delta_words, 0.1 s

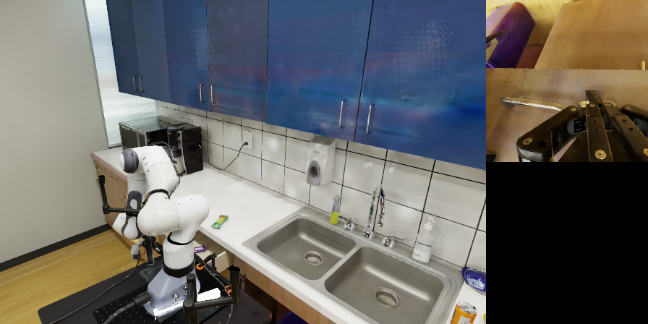R -404 1032 1334, 70 71 11, -41 27 87, 0. Camera 1081, 0 35 94, 100 0 0

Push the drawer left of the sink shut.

R right 19 down 9 away 33 tipaway 1 ccw 1
